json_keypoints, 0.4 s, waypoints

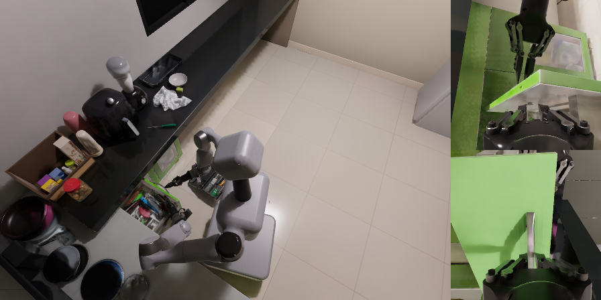R 529 -124 -200, 73 68 0, 0 0 100, 12. L 504 -61 -206, 70 -63 -33, -35 9 -93, 18. Camera -15 353 1253, 13 -51 -85, -97 -24 0
{"right": {"points": [441.8, -206.5, -199.4, 529.3, -124.5, -215.7, 529.4, -124.4, -184.1]}, "left": {"points": [420.2, 15.0, -166.4, 497.8, -59.1, -223.4, 511.2, -62.8, -187.6]}}

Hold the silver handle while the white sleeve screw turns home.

{"right": {"points": [441.6, -206.4, -200.1, 529.3, -124.4, -222.1, 529.3, -124.5, -178.0]}, "left": {"points": [411.8, 16.7, -163.2, 488.7, -56.9, -222.1, 502.8, -61.1, -185.0]}}
